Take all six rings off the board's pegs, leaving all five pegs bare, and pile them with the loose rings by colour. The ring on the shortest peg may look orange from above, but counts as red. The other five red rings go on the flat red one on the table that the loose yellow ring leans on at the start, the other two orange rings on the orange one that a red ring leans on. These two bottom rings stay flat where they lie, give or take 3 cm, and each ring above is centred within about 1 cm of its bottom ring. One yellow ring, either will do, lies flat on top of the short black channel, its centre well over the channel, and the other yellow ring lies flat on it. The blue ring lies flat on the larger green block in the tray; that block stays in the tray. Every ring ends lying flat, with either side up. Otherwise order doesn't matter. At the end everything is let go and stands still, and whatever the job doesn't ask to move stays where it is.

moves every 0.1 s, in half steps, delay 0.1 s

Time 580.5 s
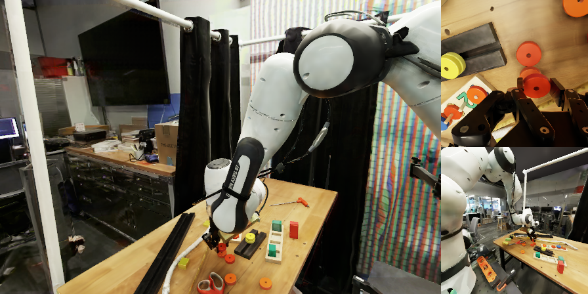C513 R497632416499597523418512444036e553487345

R542488468497554516490
R538494470497554516490
R532498472499550516490
R525496473499538512490
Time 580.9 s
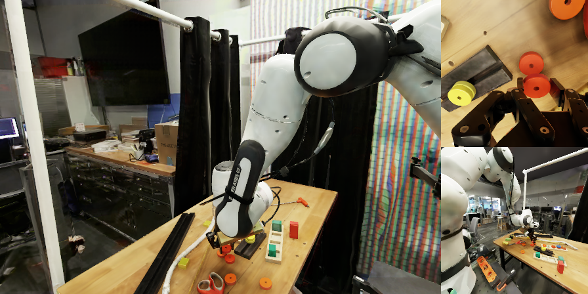C513 R501634414497597523406505467036e552486344

R521500477500526508490
R517504481498516506490
R515508483498512504490
R515512485498510504490
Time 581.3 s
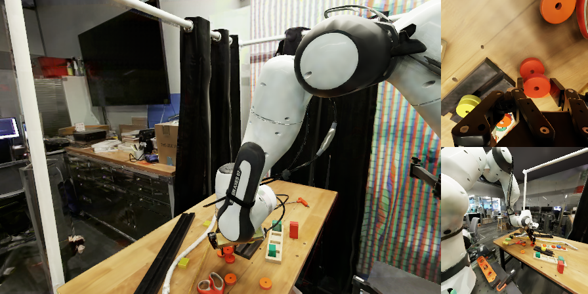C513 R503634413496597524403502478036e551486342

R513514485498510502490
R511510485498508502490
R509506484498506502490
R505502484498506502490
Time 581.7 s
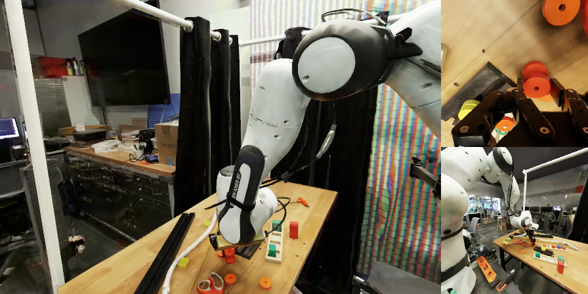C513 R504636413497597524402502480036e551487343

R505500486498506502490
R505498486498506502490
R505498486
R505500486
